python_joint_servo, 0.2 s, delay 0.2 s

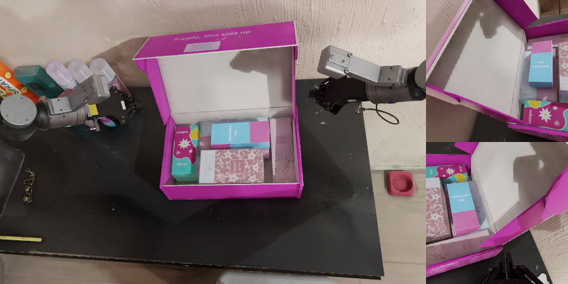R joints 76 49 -74 -80 42 23 49, 562 -95 195, 33 69 -65, 94 -27 20, 1. L joints -86 72 88 -78 -39 1 -56, 547 316 209, 49 -57 -66, -87 -29 -40, 0. Camera 158 -18 838, 40 20 -89, 7 -98 -19
right.servo_j([1.322, 0.847, -1.295, -1.394, 0.731, 0.409, 0.857])
right.gripper.move(0.001)
left.servo_j([-1.498, 1.255, 1.539, -1.370, -0.689, 0.014, -0.971])
left.gripper.move(0.000)

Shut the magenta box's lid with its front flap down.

right.servo_j([1.300, 0.688, -1.218, -1.165, 0.656, 0.322, 0.807])
right.gripper.move(0.000)
left.servo_j([-1.459, 1.093, 1.531, -1.173, -0.658, -0.112, -0.827])
